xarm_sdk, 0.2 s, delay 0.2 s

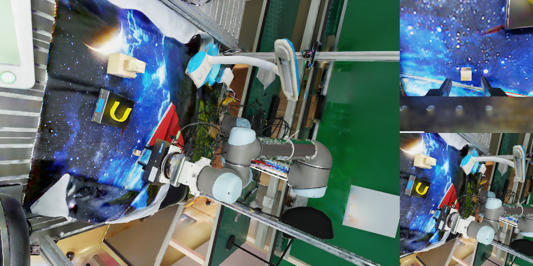R 552 135 46, 0 0 -100, -27 -96 0, 47. Camera 1069 -52 650, -81 10 -58, -59 -17 79
arm.set_servo_cartesian([551.8, 134.5, 46.2, -179.9, 0.3, -15.6])
arm.set_gripper_position(374)

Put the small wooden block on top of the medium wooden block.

arm.set_servo_cartesian([551.1, 134.7, 24.1, -179.9, 0.4, -15.6])
arm.set_gripper_position(383)
